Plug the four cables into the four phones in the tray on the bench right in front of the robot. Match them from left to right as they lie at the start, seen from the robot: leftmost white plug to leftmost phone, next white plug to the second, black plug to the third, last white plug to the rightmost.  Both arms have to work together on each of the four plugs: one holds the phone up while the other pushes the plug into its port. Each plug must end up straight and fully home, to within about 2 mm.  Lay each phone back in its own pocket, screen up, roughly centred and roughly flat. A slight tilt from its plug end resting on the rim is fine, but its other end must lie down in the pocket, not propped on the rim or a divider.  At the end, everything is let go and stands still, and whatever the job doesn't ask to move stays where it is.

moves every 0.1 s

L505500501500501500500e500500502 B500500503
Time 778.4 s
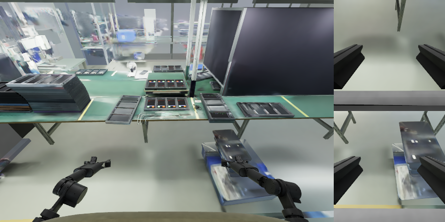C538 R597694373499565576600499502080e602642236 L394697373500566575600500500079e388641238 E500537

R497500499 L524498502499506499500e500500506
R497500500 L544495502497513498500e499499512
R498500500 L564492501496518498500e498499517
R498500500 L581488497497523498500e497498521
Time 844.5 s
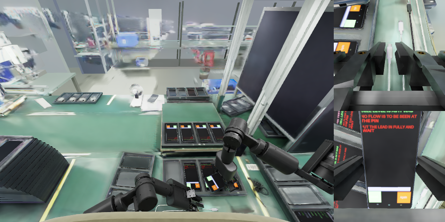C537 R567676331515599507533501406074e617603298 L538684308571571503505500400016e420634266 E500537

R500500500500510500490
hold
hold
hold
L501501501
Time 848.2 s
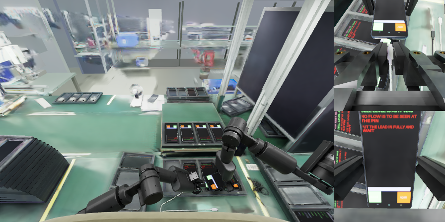C537 R567676331516599506525502403074e616604298 L541671324568570519526501403009e424630273 E500537

L502500501
L503500501
L502500501501501500500
hold
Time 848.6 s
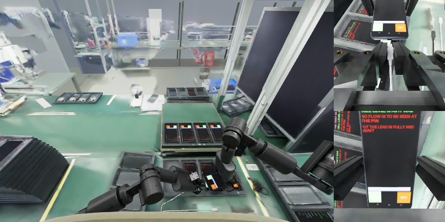C537 R567676331516599506525502403074e616604298 L542671324569570519525501403009e424630273 E500537

hold
hold
hold
L502499501
L503499502
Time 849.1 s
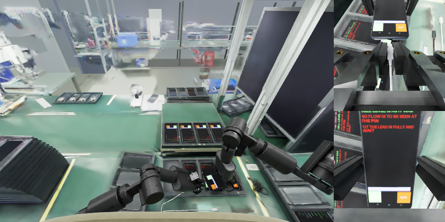C537 R567676331516599506525502403074e616604298 L542671324569570519525502403009e424629273 E500537

L503500502
L503501502
L504500501
L504500501
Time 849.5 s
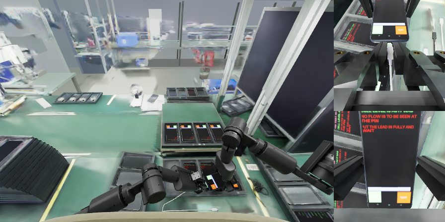C537 R567676331516599505525501403074e616604297 L544672325569570518524502403009e425629274 E500537

L504500501
L502500501
hold
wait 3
L502500500
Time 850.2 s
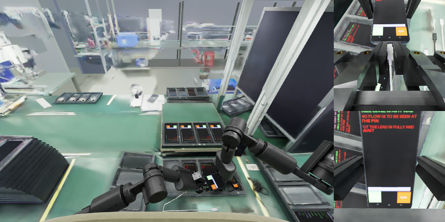C537 R567676331516599505525501403074e616604297 L544672325569570518524502403009e426628274 E500537

L503500501
L504500501
L504500501
L504500501
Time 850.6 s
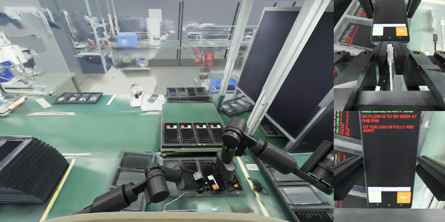C537 R569677331517598505524501403074e616604297 L546672325568571518524502403009e427628274 E500537

L504499501
L504499501
L504499501
L503499501
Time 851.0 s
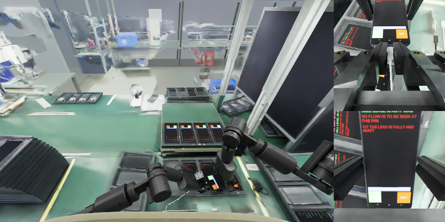C537 R569677331517598505524501403074e616604297 L547672325568571518524502403009e429627275 E500537

hold
hold
hold
L497500499
L494500499
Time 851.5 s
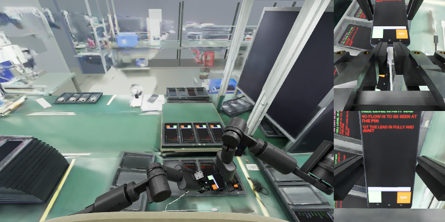C537 R568677331517598505524501403074e616604297 L547672325568571518524502403009e428627275 E500537

L496500499500500500511
L498501499500500500511
L499500500500500500509
hold
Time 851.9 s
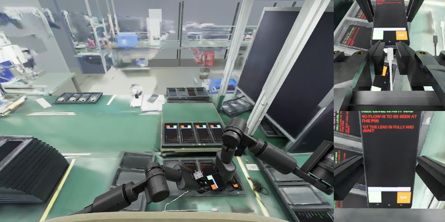C537 R567677331516599505524501403074e616604297 L546671325569570519524502403018e428627274 E500537

hold
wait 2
L499494500
L499489499
L498486499
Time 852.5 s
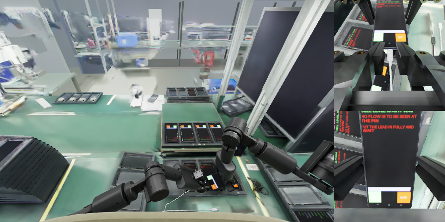C537 R567677331516599505524501403074e616604297 L546669325569570519524502403018e428627275 E500537

L498486500
L498486500
L498487499
L499492500
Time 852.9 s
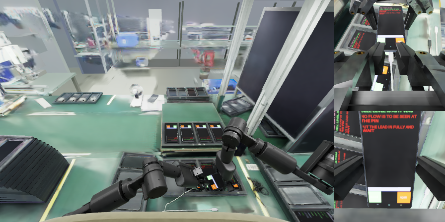C537 R567677331516599505524501403074e616604297 L545663326569570519524502403018e428627276 E500537

L500498500
hold
hold
L494503501e496502500
L478513501497501501500e484506500
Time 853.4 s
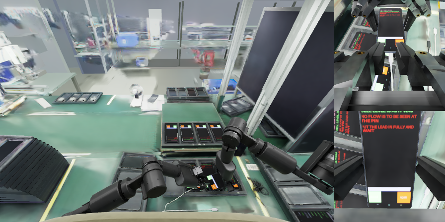C537 R567677331516599505524501403074e616604297 L543663325569570518524501403018e425627276 E500537

L458524502495503502500e469510501
L439529503494504502500e455512501
L426526504495504502500e444511500
L418519504496505501500e437507499
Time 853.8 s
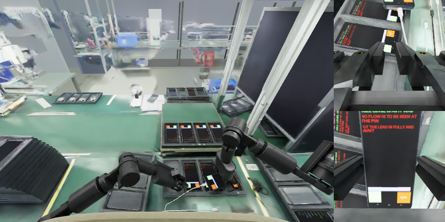C537 R567677331516599505524501403074e616604297 L517673327568573508517496402018e406631276 E500537

L416508504498507500500e434502498
L419498503500507499500e435497496
L427489501502507498500e440493494
L439485499504506498500e449491494
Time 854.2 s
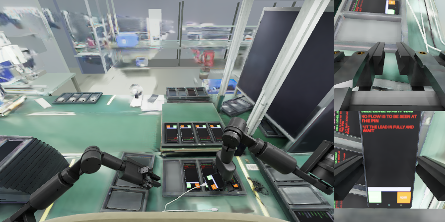C537 R567677331516599505524501403074e616604297 L488672328570571502507496400018e383630275 E500537

L455486498504505499500e462491495
L474491498502503500500e478493497
L490496500e492497499
L498499500
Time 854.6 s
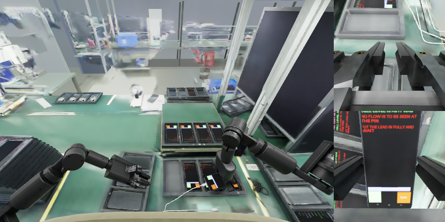C537 R567677331516599505524501403074e616604297 L475669327571571502502500400018e372628274 E500537

hold
hold
hold
R498500500499499500490e498500501
R493501502499496501490e495500502
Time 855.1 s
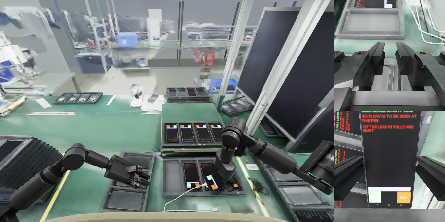C537 R567677330516599505526500404074e615604298 L475669327571571502502500400018e372628274 E500537

R486501505499493501490e491500503
R480502507499489501490e486499504
R474504507499486502490e483499505
R469504509498483503490e480499505
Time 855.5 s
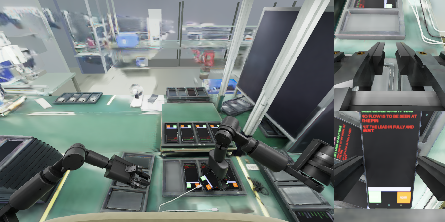C537 R559678333513599505540499408074e610604299 L475669327571571502502500400018e372628274 E500537

R465503510498481503490e476498506
R462503510499479503490e473497506
R460503509499477502490e471496505
R459503509499477502490e469495505
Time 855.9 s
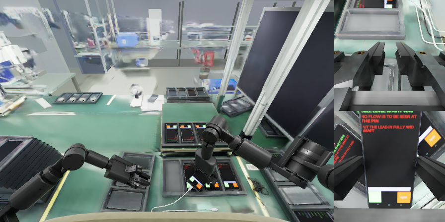C537 R544680337508600505567498426074e599603301 L475669327571571502502500400018e372628274 E500537

R458502508500476502490e469494504
R459502507500476501490e470493503
R460502505500476501490e469493502
R462501504501476501490e472493500
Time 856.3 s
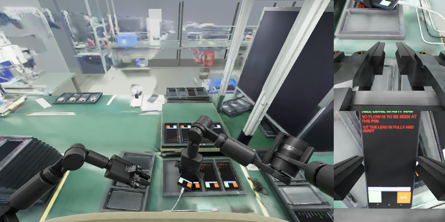C537 R525681340503600507591500459074e585600303 L475669327571571502502500400018e372628274 E500537

R465501503501477501490e473493500
R468500503501479500490e474492499
R471500502501482500490e476492499
R475499501501484500490e480493498
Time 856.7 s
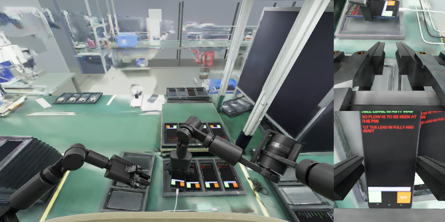C537 R514681341500600508599501486074e576598303 L475669327571571502502500400018e372628274 E500537

R481499500501487500490e485495498
R486500500501491500490e489496498
R492500500501495500490e493497499
R496500500e497499500
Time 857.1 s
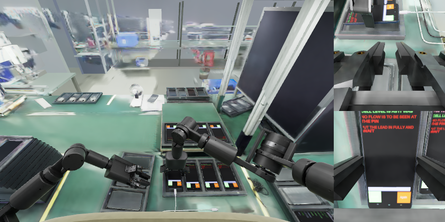C537 R508681341499600510600501500074e571596302 L475669327571571502502500400018e372628274 E500537

R499500500
hold
hold
hold
R500502500 L500500500500500500489
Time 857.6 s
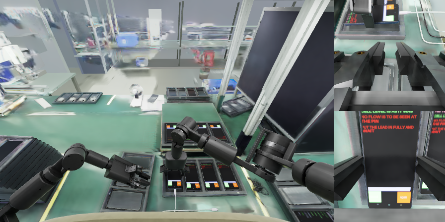C537 R508681341499600510600501500074e571596302 L475669327571571502502500400016e372628274 E500537

R500503499 L500500500500500500489
R500503499 L500500500500500500493
R500503500 L500500500500500500506
R500504500 L500500500500500500506
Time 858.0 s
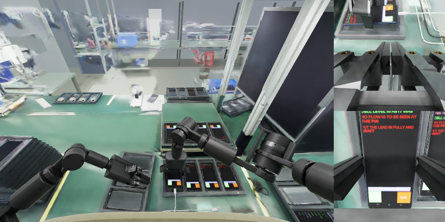C537 R508682342499599510600501500074e571596302 L475669327571571502502500400002e372628274 E500537

R500503500 L500500500500500500505
R499503500 L500500500500500500505
R500503500499500499490 L500500500500500500505
R500503500
